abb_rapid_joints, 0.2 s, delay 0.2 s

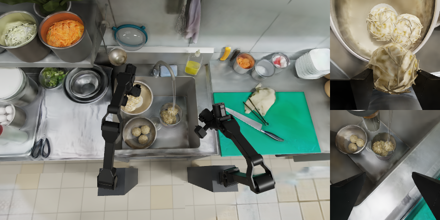R joints 14 85 51 -32 -14 -28, 309 -188 384, 32 33 -89, 71 -70 -1, 86. L joints -11 146 129 -70 -15 96, 502 261 327, 10 24 -97, -96 28 -3, 50. Camera 57 77 1403, 30 -6 -95, -2 -100 5
T_ROB_R: MoveAbsJ [14.2,85.5,51.0,-31.6,-14.2,-27.9], vmax, fine, tool0;
T_ROB_R: g_MoveTo 85.6;
T_ROB_L: MoveAbsJ [-10.8,145.7,128.9,-70.1,-14.9,95.5], vmax, fine, tool0;
T_ROB_L: g_MoveTo 49.8;

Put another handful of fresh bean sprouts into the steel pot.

T_ROB_R: g_MoveTo 86.0;
T_ROB_L: MoveAbsJ [-12.4,144.3,126.4,-68.5,-14.4,95.8], vmax, fine, tool0;
T_ROB_L: g_MoveTo 48.0;
